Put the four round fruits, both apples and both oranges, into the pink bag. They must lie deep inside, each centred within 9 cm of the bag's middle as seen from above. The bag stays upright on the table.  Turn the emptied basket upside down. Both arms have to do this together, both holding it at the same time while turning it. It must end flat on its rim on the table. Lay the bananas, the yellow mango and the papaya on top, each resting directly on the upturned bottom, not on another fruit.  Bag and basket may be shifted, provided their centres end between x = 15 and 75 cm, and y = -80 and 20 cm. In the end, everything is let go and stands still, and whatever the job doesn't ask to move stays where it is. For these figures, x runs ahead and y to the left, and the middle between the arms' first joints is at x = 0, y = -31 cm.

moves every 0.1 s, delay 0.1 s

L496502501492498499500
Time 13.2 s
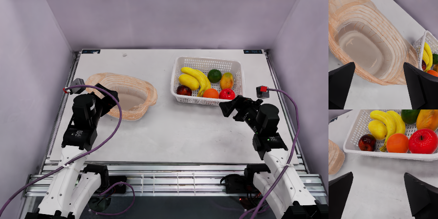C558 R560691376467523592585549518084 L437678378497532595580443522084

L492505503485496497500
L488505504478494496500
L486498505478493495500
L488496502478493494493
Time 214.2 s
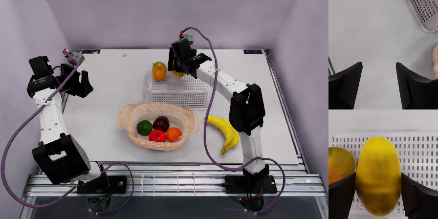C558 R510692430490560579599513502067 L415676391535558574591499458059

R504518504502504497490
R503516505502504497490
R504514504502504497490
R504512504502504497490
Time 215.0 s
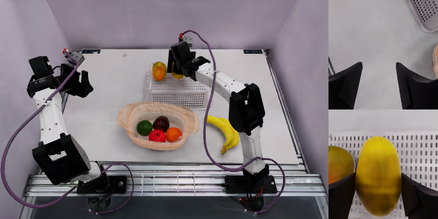C558 R510695431490560580599514502067 L415676391535558574591499458059

R505510503501504497490
R504509502500503497490
R502506501
hold
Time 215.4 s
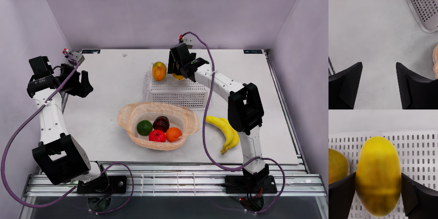C558 R511698431494560580599511499067 L415676391535558574591499458059

R500498500
R500497500
R499497500
R499497500
R499498500
R499497500
R500497500
R499497500
R499498500
R499497500
R499498500
R499497500
R499498500
R499498500
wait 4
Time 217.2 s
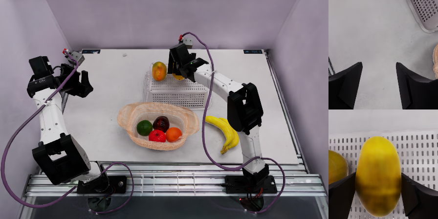C558 R511698432495559580599510498067 L415676391535558574591499458059

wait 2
R500500499500500501514
R500499499500500501514
R500500499500500501513
hold
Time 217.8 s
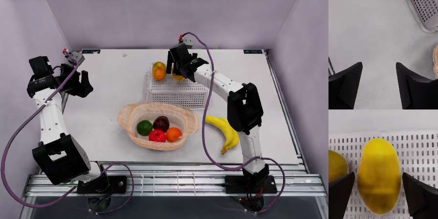C558 R511698432495559580599511498079 L415676391535558574591499458059

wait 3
R502492500
R503485500
R504473500
R506460500
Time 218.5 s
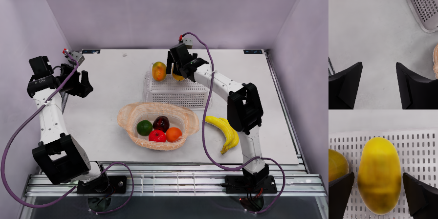C558 R511697431495560580599511498080 L415676391535558574591499458059

R513452491500497498500
R522452480498494495500
R531469466496489492500
R534478460497486491500
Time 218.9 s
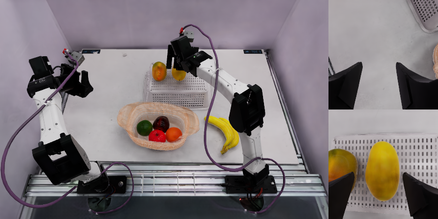C558 R511686429492560580599511502080 L415676391535558574591499458059

R536490460497485491500
R534499463498484491491
R530504467499482491491
R526506470500483492492
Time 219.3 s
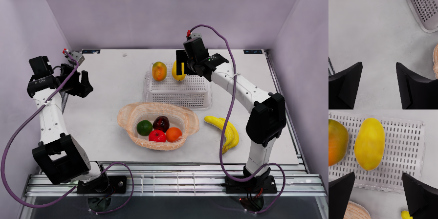C558 R521682415485564576599505515075 L415676391535558574591499458059

R525503470502482493491
R524500470504481494491
R523500473504481495494
R523501473505481495492
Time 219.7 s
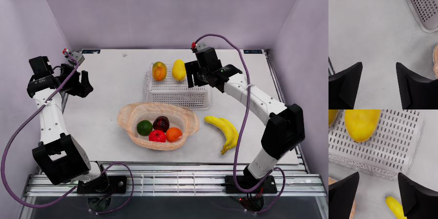C558 R529685403478566571595499531064 L415676391535558574591499458059

R522503473505480495492
R520507473505481495494
R520508471505480495495
R520508471506480495500
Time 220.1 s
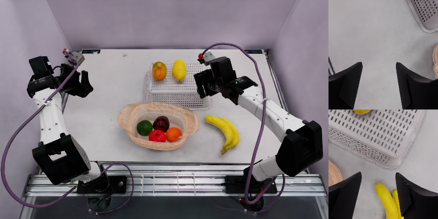C558 R536687393469565569589494546056 L415676391535558574591499458059

R520509473506481495500
R521510472507481495500
R520511471508480496500
R520514471507481496500
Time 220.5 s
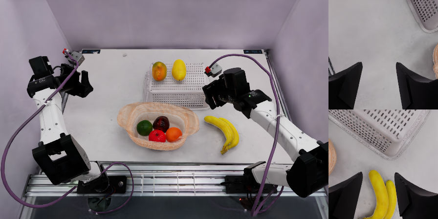C558 R543689382460563566580489559053 L415676391535558574591499458059

R519516470508481496500
R517517473508482496500
R515519474507483496500
R510515481505486497500
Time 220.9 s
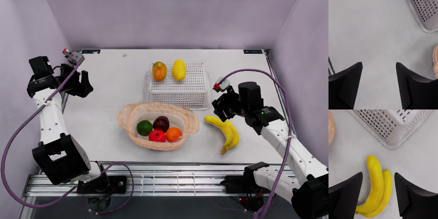C558 R551694372453560565571482568053 L415676391535558574591499458059

R506517489503488497500
R504520493501491498500
R504523496500493498500
R503519498501495499500
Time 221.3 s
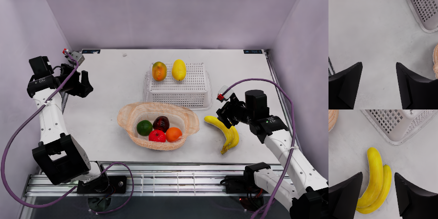C558 R553698368448559563564478574053 L415676391535558574591499458059

R502512500502495500500
R502510501502496500500
R502510501502496500500
R502512501501497500500
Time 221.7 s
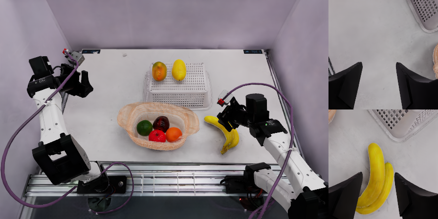C558 R554702367447558562562477575053 L415676391535558574591499458059

R502511500501497500500
R502508501
R501505501
R500503502
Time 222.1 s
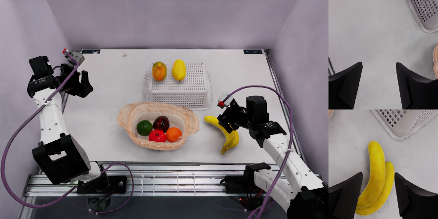C558 R555704367447558561561476575053 L415676391535558574591499458059

R500503501
R500504501
R500504500
R501505500
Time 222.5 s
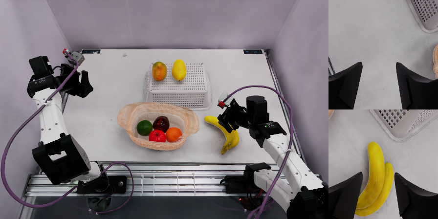C558 R555704368446557562561476576053 L415676391535558574591499458059

R500504500
R500503500
hold
hold
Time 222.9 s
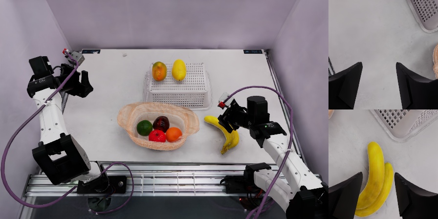C558 R555704368445557561560475576053 L415676391535558574591499458059

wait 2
R499514502
R498528504500499500500
R499537506
R499535508
